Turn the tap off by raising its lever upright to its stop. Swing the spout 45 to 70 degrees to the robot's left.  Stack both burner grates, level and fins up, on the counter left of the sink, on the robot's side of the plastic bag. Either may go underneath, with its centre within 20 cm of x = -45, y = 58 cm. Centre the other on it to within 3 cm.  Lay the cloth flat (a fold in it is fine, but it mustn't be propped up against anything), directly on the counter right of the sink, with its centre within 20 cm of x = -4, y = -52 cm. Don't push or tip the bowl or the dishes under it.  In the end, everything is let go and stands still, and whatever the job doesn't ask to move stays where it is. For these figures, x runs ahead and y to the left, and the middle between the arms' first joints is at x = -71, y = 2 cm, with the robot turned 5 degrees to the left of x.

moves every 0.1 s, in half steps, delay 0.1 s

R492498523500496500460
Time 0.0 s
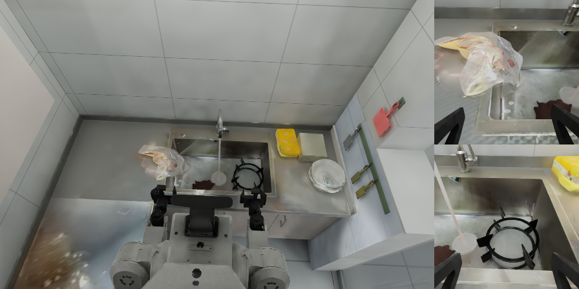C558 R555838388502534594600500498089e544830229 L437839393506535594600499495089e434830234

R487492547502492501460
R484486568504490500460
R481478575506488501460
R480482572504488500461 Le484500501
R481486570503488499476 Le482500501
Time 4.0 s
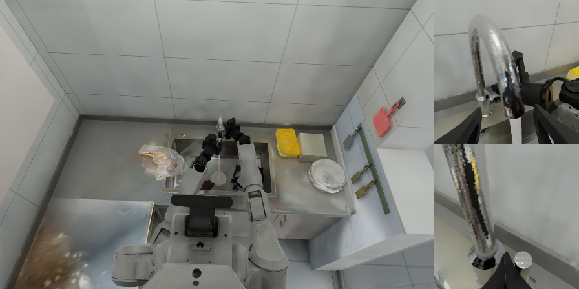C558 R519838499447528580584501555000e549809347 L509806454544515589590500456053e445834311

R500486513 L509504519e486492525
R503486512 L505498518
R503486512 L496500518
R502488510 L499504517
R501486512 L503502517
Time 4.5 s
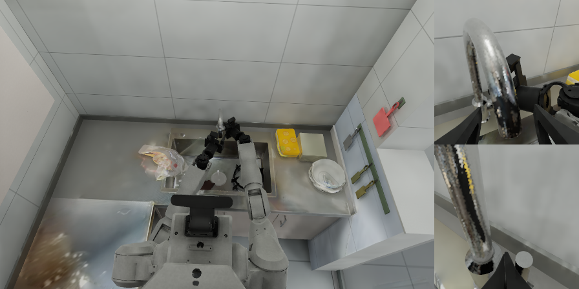C558 R519838501447528580583501555000e549807349 L512805458544514589590499456053e445832316

R502488510 L503500512
R503488508 L501498507e488496512
R502488505 Le487498509
R502488505
R502488505 L495502502
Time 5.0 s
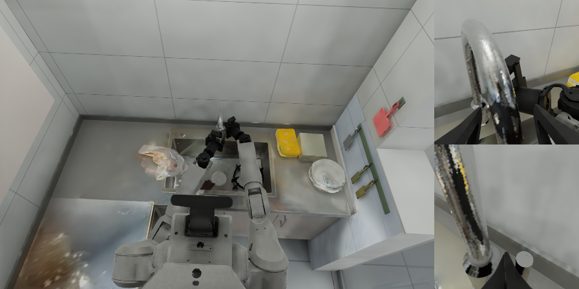C558 R519838501447527580584501555000e549806350 L513805459544514589590499456053e444832318

R503490503 L495502502
R501492503 L496502500
R499492502
hold
hold
R500498504
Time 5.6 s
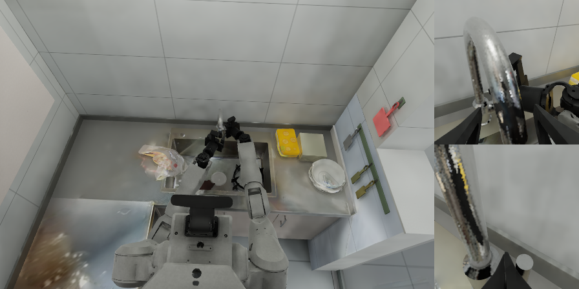C558 R519837502447527580584500555000e549806350 L512806460543514589590500456053e443832318

R500500509
R500498509
R502498505
R505498504
R505500504
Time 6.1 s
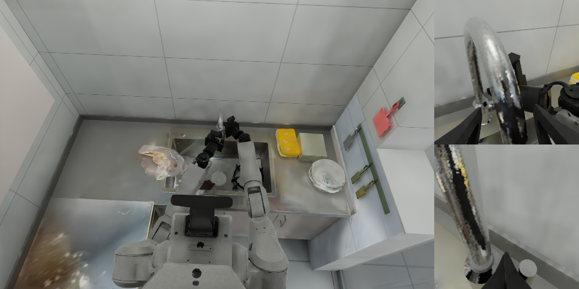C558 R518837502446527580583501556000e549806350 L512806460543514589590499456053e443832318

R505498504
R505498504
R507498503
R505498503
R505500503
R505498504
R503500503
R505498504
R505498504
R512498479 L484498506
R517498455 L470500513
R520504432497502497500 L447500515
R526538420487504494500 L432498515
R526544415482506492500 L421500518
R523534418481510489500 L417500523
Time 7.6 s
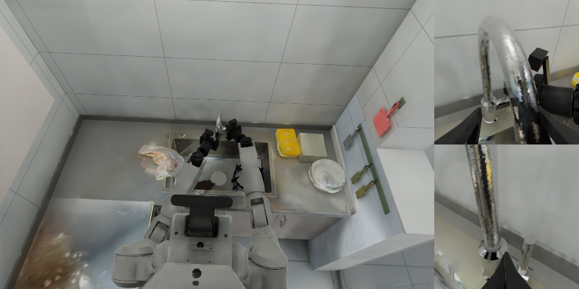C558 R521834492450530581585500552000e553816339 L504806462545514588589498455053e438831319

R522526424479512488500 L421500527
R521522426476514489500 L427500530
R521522426475514488540 L431500539
R524520425475512488540 L431500545
R524522425476508491540 L434498551
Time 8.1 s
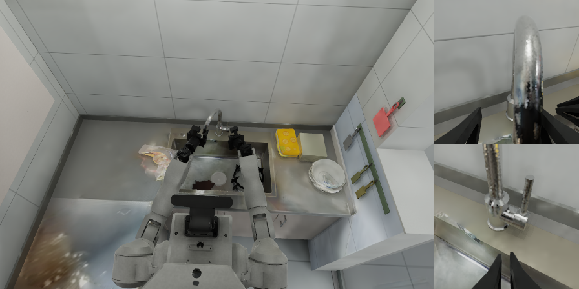C558 R527837475464550579591500541018e556825324 L487806468544514588589499455054e429830322

R526520426476506491540 L437496555
R527528427477504492540 L445496556
R523534431479502493530 L452496557
R517552435481500493514 L463498514
R511564439483500494500 L471500471
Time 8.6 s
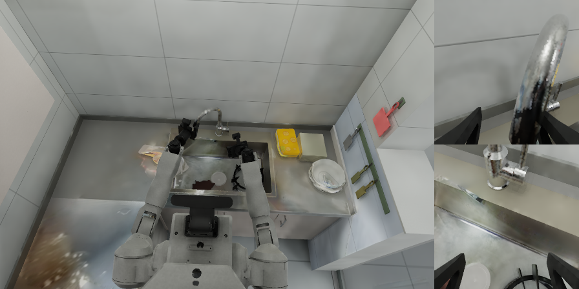C558 R533841459472565570593500536083e560830315 L474806480544514589590499456054e424826328

R509570442485500495500 L471506444
R505570443485500495500 L469520439
R506568443485500495500 L460516444
R509568442483500494500e637468486 L454508448
R525568441482502492500e625466487 L448500456
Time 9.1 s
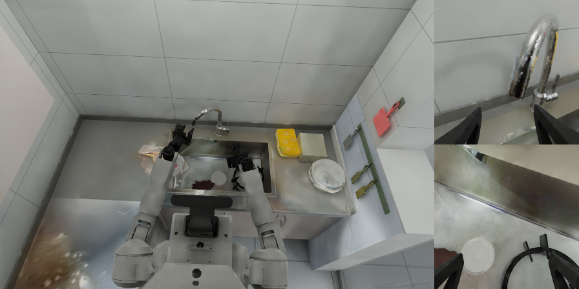C558 R533855447475573564593501536085e569831307 L466806469543513589590499457054e417829319

R532568440483502490500e602470484 L446498460
R530552454486500491500e568478487 L467500476
R526542468490500493500 L473500481
R505540471490498498500 L476500480
R498538471489498499500e526490497 L477500478
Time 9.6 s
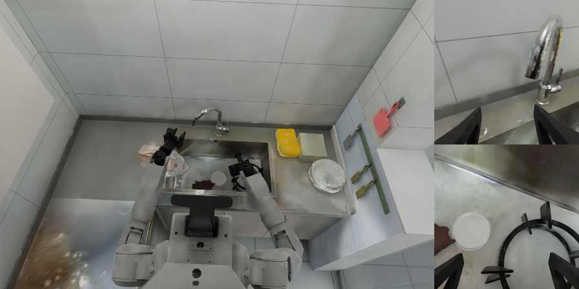C558 R538865438480580557594499534085e586826305 L456805463542513590590500457054e410830313

R498532475492498498500e530486501 L478504485
R512526484493498497500 L490504493
R510522487493498497500 L502502496
R507518490495500497500
R503518488495500497500e524484509
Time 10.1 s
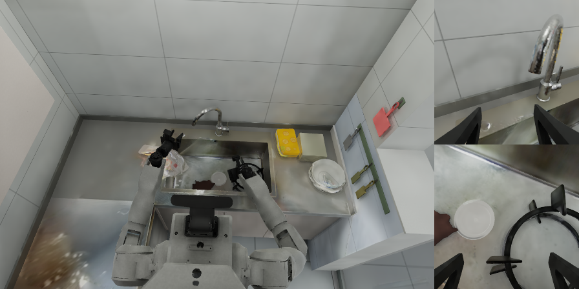C558 R537871433480583552593500536085e590824305 L452804460543513590590500457054e408830310

R502522486494498499500e531480510
R507522485494496499500
R518512495496500498500
R510512493
R501510494e519484511
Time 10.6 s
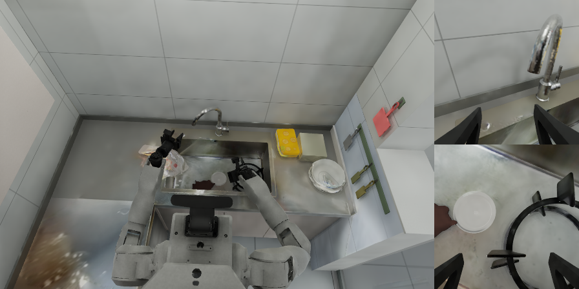C558 R537875431481585549593500537085e594821307 L452804460543513589590500457054e408830310

R499510493e519484511
R507502499
R509502500
R503508495
R497508492
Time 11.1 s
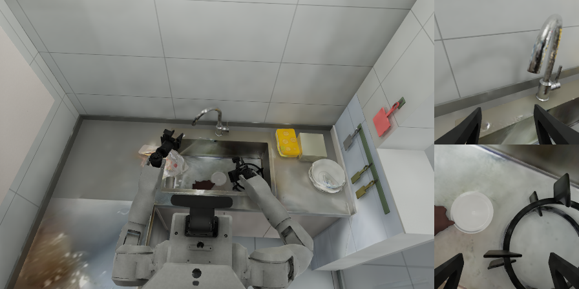C558 R538875431482585549593499536085e597819308 L452804460543513589590500457054e408830310

R496506494
hold
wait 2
R498524499
R496550498
R495568496
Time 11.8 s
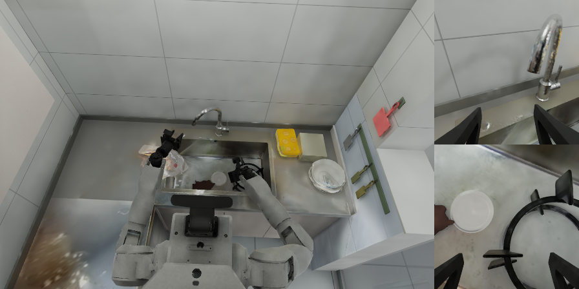C558 R539876431481585548593500536085e597819308 L452804460543513589590500457054e408830310

R493572492e500494515
R493558497e502490519
R501542503
R509512513501500498460
R506498511502500496460
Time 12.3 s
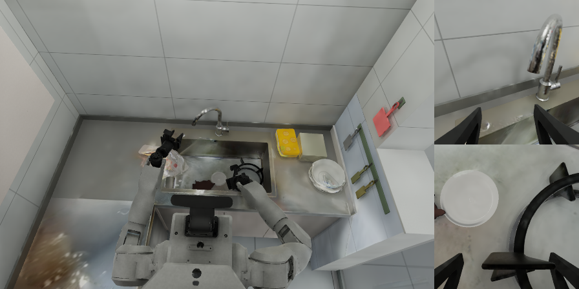C558 R537894428481586547593501537078e595820309 L452804460543513589590500457054e408830310

R499494506503500499460
R498496504502500501460
R497496503502500501460
R498496504503500499460
R497480503
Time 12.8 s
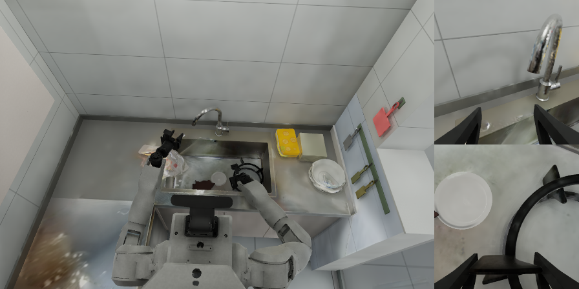C558 R538894429481586547593500537055e596819310 L452804460543513589590500457054e408830310

R498462504
R497438501
R502412514e534472512
R512402527508502497490e540466519
R520400538511502496490
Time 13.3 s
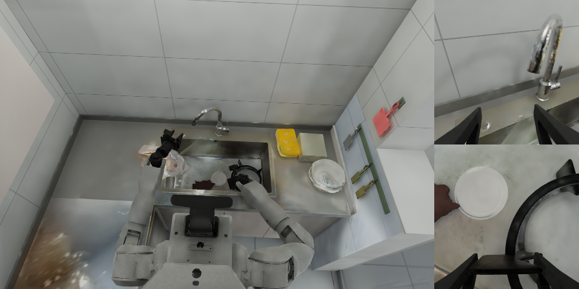C558 R534888423479588542592504538055e598818309 L452804460543513589590500457054e408830310

R521424541513502495490
R513454530510502498490
R509478519505502498490
R508484517
R507480519507502499490
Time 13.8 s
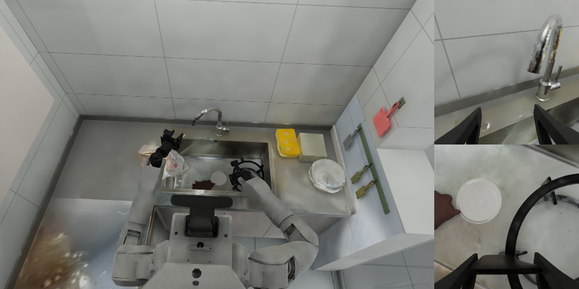C558 R536880426480588544593502538055e602815310 L452804460543513589590500457054e408830310

R505476522508502497490
R506476520508502497490
R506482516e507492510
R503490508e507492508
R499496502
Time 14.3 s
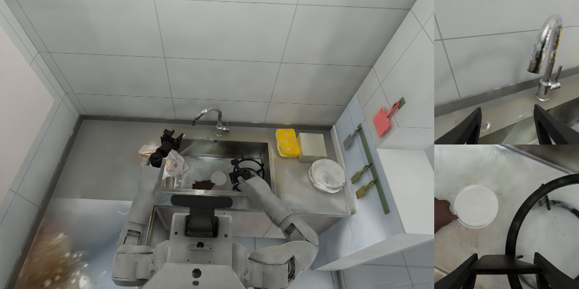C558 R536877429481586547593500537055e602815311 L452804460543513589590500457054e408830310

hold
R503504497
R503504499
hold
hold
hold
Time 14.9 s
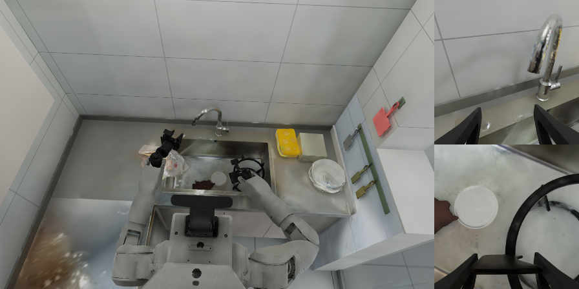C558 R536877428481586547593500537055e603814312 L452804460543513589590500457054e408830310

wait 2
R480484491500490500490 L476498495497500503500
R460470481500480500490 L452494489494498504500
R443458476499474502490e529462527 L428488484491496505500
R443450480502474501490e531456537 L422488484490496507500
R446444484502474501490 L430490481490498507500
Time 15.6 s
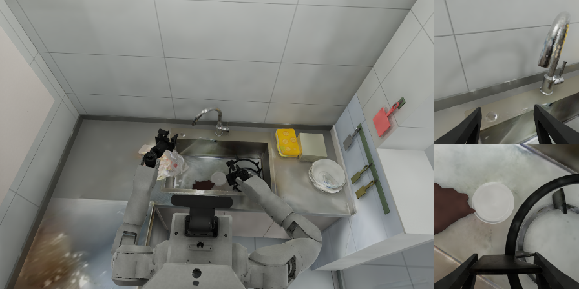C558 R530874424477587543588500547055e605811313 L445803458542518589590499457054e404830309

R454442490504476500490 L432490480493498506500
R454448485503478499490 L431492481493498506500
R446456473500476500490e518458537 L431494481491498505500
R442460469500476500490e518452542 L431492481491498505500
R440452472501476503490e515454544 L431488481494496504500
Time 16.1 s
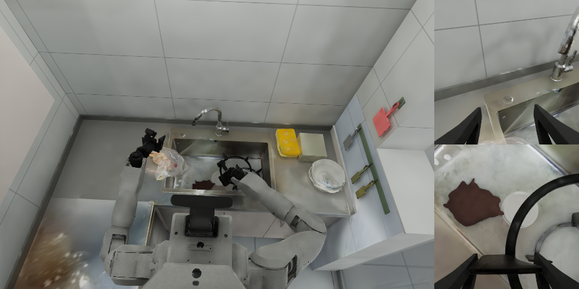C558 R516864417467587536575501566055e610802321 L427801453540527588591499459054e392826305

R444440483504480502490 L432490480494496504500
R447440491506482501490 L432492480494496504500
R446452479503480499490e500462542 L432494480494496504500e446474479
R436462466499478502490e498456547 L431492481494496504500e444470478
R434458463498478504490 L428490480496496505500
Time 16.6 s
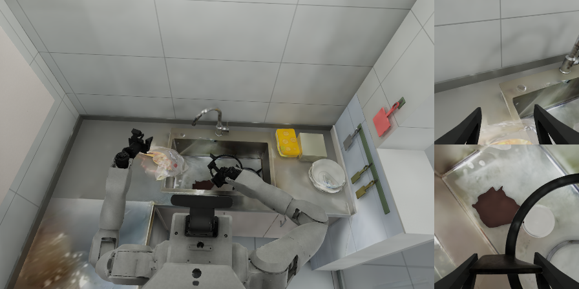C558 R504854410462587531563500578055e611794330 L411798448537532587592499462054e383822301

R437444479503480503490 L425488481496494505500
R439446485506480501490e484462548 L434492480495496502500
R437458475503478499490e484456554 L437494479495496502500e453470474
R435462465500478500490 L434492480497496503500e449466472
R430456470501480503490 L426492479496494505500
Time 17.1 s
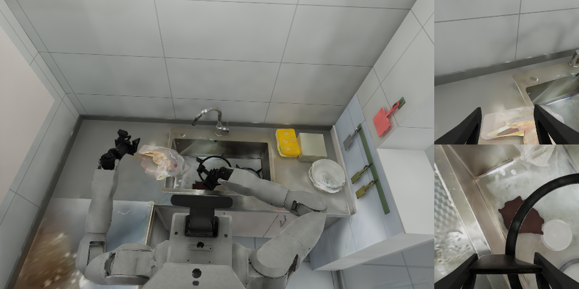C558 R490846402457587523548501588055e609786340 L395795444533536587594498465054e373816295

R429458472503480503490e473464549 L426490479497492503500
R434468467502480501490e470454555 L432492480497494503500
R434470463500478500490e466454555 L435498479495494502500e458464472
R429460472503480503490 L432496480495494502500e453460469
R426460474503480503490 L426490479496494505500
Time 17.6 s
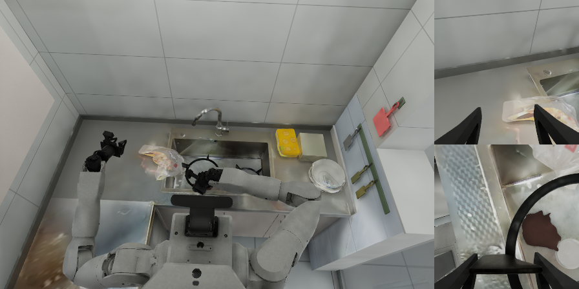C558 R476840393453587515532501595055e603778350 L378793439528539587595498470054e364810289

R428470469501480503490e455472545 L427488482497492503500
R430480461500480500490e452468546 L434494480496492500500
R430480461499480502490 L435494479496494500500e464464472
R429476467501482503490 L433498478495494502500e460456468
R429480467501482503490 L426494479495492506500
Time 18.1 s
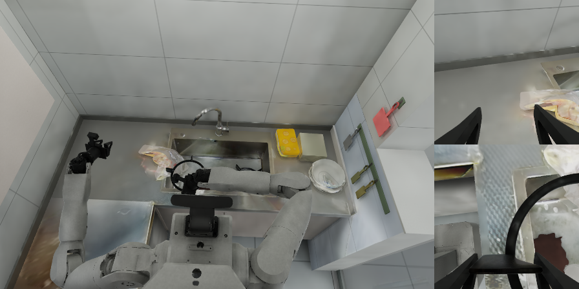C558 R460834384451587507516501599055e592772360 L361790433523542588597498475054e357803284

R431488464500482500490e440482534 L428488480496490505500
R432492462500484500490e437482535 L434490480496492500500
R426490464500484500490 L435494479496492500500e472462476
R422488468501484503490 L430496479495492502500e468456474
R424494469499486502490 L429494478494492504500
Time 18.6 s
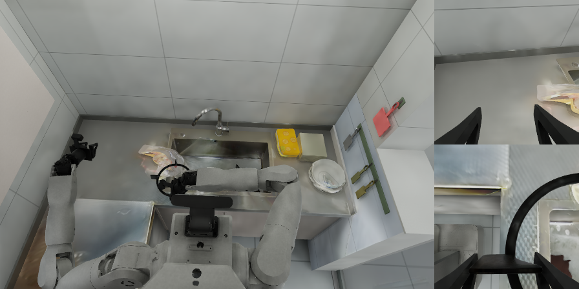C558 R445832376450587501503501600055e579770367 L344787428516545588598498482054e351795278

R426500465499486502490 L432492480497490503500
R427506466499488502490 L436490481497490503500
R426508465499488502490 L439496480495492502500e478462481
R424510469499488502490 L461502489496496500500e477460483
R422512468499490502490 L485502495
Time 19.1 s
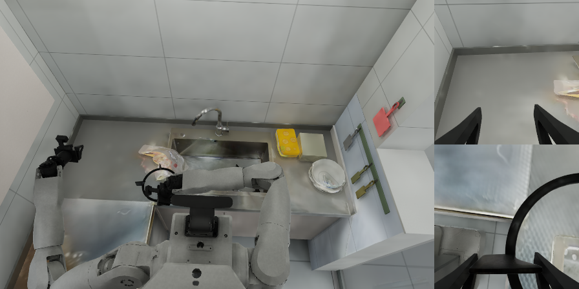C558 R429833369450587496492500600055e563770371 L329785424510548587599499490054e347789275

R424514469499492502490
R424516469497492501490
R424522469497492501490 Le488478492
R424522469499494502490 Le485472489
R424522469499494502490 L498504499
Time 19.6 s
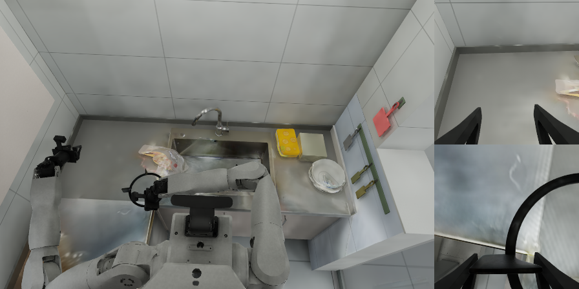C558 R412838363451587492485500599055e546772372 L328785423510549587599498490054e344785273

R424522469497494501490 L497494503
R424522469497494501490 L499492502
R424520469499494502490
R432528471499494502490e436540472 Le487472490
R440538472497494501490e444548468 Le485470489
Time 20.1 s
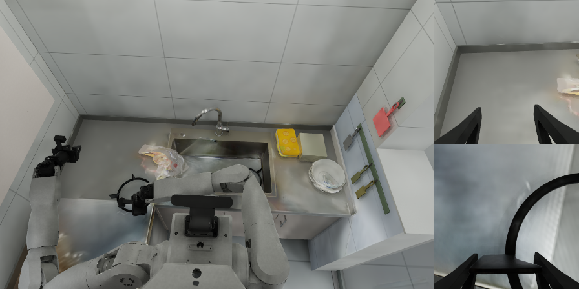C558 R397844358451587491481500598055e530776369 L327785423509549587600499490054e343783272

R463548481 L500506500
R484556482 L502500501
R493540492e497544474 L500498500
R494526499e501546474
R490510493497502503531 Le492480494
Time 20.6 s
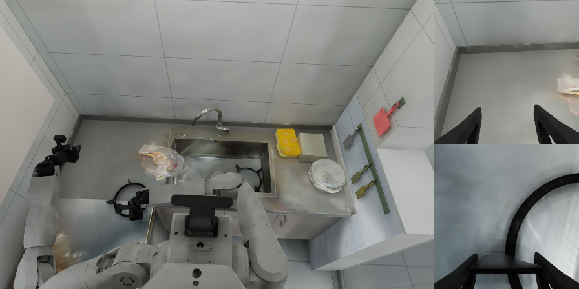C558 R392854356453587489478500598055e524784364 L327784424509549587599500490054e341779272

R492504488495500502531 Le492482494
R493498490497500501527
R505512485495500496508 L499496502
R509520485494500495500 L499496502
R510522483494500495500
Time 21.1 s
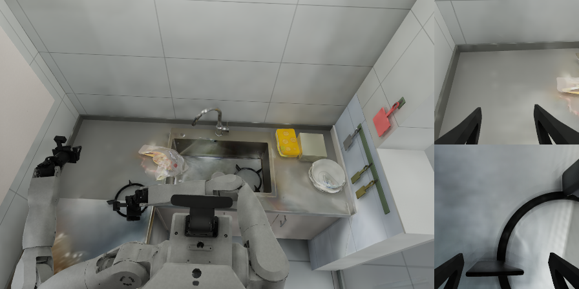C558 R388851358448585492479497598085e524786362 L327785423509549586599499490054e341778271

R507518485495500496500
R504492491
R502466496
R501446498
R498438504e508492506
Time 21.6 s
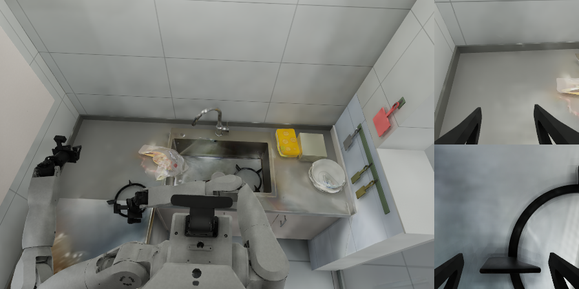C558 R390852355451587489479500598085e524787362 L328785423509549587599499490054e341777271

R501446507e508494506 Le494484495
R503466503 Le491482496
R504476500
R503480497
R502480501
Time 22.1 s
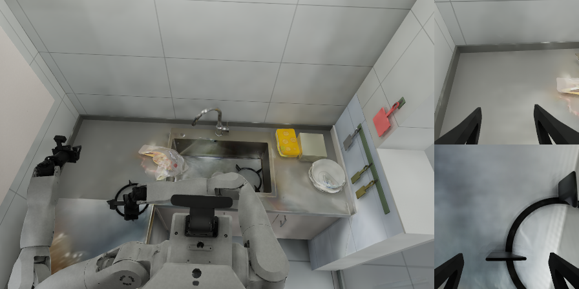C558 R389840355450586490479500598085e524784364 L328785423509549587599500490054e340775270

R501482503
R500480504e501476512
R501480503e502474514 Le493484497
R500478509 Le494482495
R500486504
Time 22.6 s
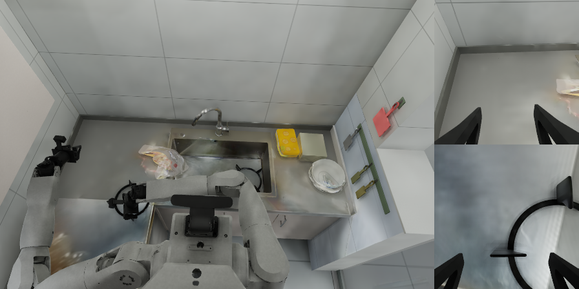C558 R389835356450586489479500598085e525781366 L327785423509549587599499490054e339775270

R500494500
Re500492504
hold
hold
hold
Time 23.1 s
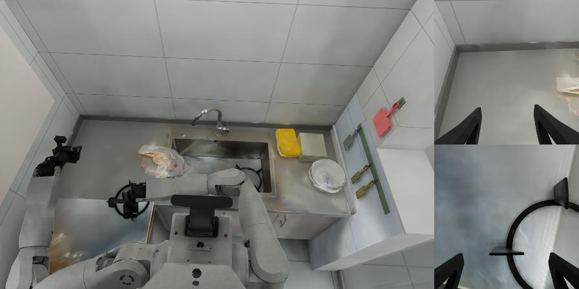C558 R389834356450586489479500598085e525779366 L328785423509549587599499490054e339773270

hold
hold
hold
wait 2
R520506514498502499475
R540510527498506499475
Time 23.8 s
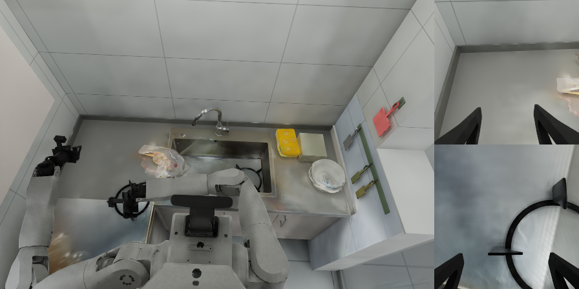C558 R389833356450586489479500598079e526779367 L328785423509549587599499490054e339773270

R559516543497508497486
R564520552497510497500
R563518549499510497500
R562516542499508497500e554486512
R561516539497508497500e552482511
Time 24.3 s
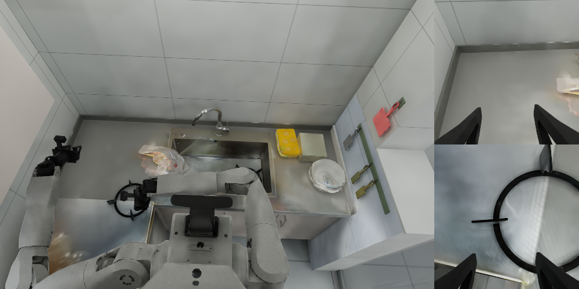C558 R402837365451586491485502599059e537779368 L328785423509549587599499490054e339773270

R560512547500508496500
R561514548499510497500
R560514546497510497500
R561516544497510497500
R559516543499510497500
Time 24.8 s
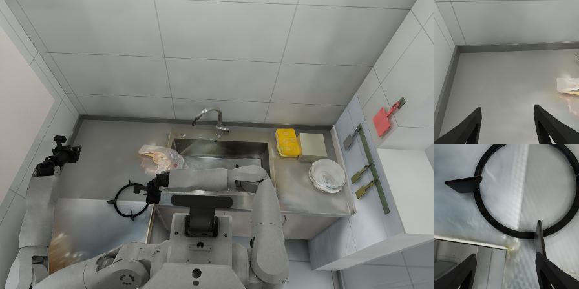C558 R415840374452588494492503600059e548777370 L328785423509549587599499490054e339773270

R560516541497510497500
R562516542497510497500
R561516544497512497500
R561514544499512497500
R560516541498512495500
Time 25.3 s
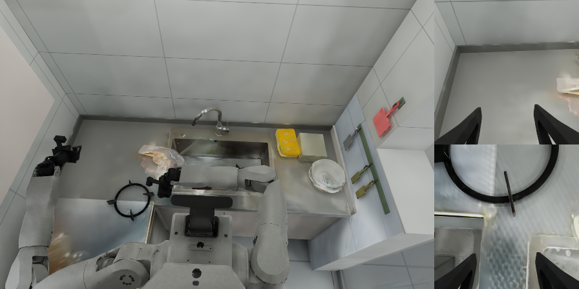C558 R429843385454589497500504600059e559776369 L328785423509549587599499490054e339773270

R560516541498512495500
R560516541498512495500
R561516544499512497500
R564520547500512496500
R564522547498512495500
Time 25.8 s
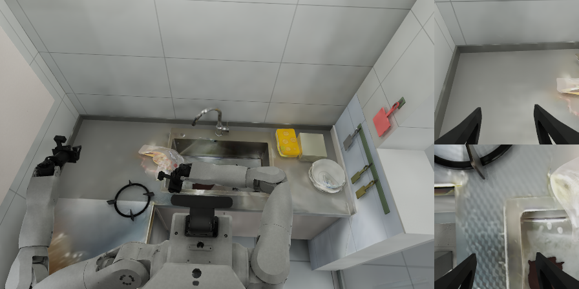C558 R444847395457590500511505599059e570776367 L328785423509549587599499490054e339773270

R559522545498512495500
R558524540497514497500
R557530538497514497500
R559534539498514495500
R557538539498512495500
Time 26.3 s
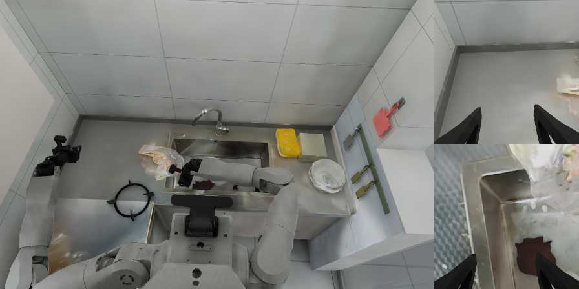C558 R458852406460592504522505598059e577775365 L328785423509549587599499490054e339773270

R554538536497512497500
R552542535497512497500e517524483
R553546533497512497500e514528480
R552556526495512496500
R549552527495514496500
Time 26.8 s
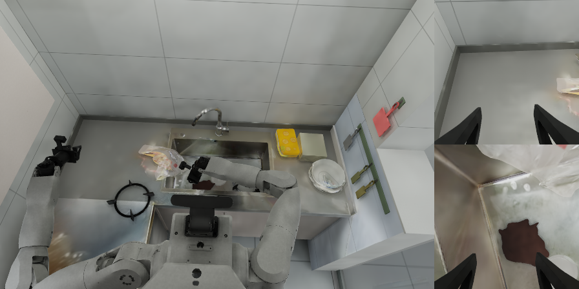C558 R470862416464593507531505595059e581779362 L328785423509549587599499490054e339773270

R546548530498512495500
R546548530497512497500
R547548533497512497500
R547554531497512497500e498534481
R545554527497512497500e494538480
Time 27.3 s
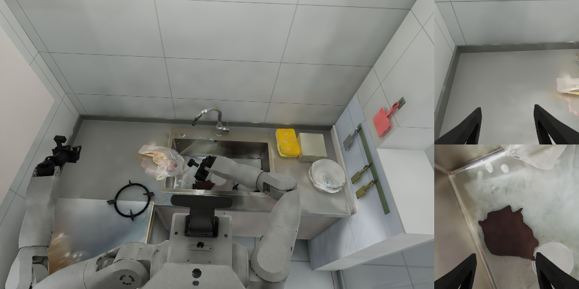C558 R481872425468594510541504591059e581782360 L328785423509549587599499490054e339773270

R544560518495512497500
R527538508496508498500
R525532514498508499500
R517530510497506501500
R522532515498506499500
